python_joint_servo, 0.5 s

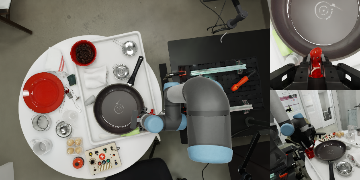R joints -186 -71 157 -186 -92 9, 318 93 146, 16 -5 -99, -26 -96 0, 15. Camera 354 -11 1371, -2 -5 -100, -99 14 1
arm.servo_j([-3.251, -1.232, 2.739, -3.244, -1.599, 0.154])
arm.gripper.move(0.015)

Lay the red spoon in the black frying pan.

arm.servo_j([-3.254, -1.394, 2.706, -3.052, -1.598, 0.151])
arm.gripper.move(0.000)
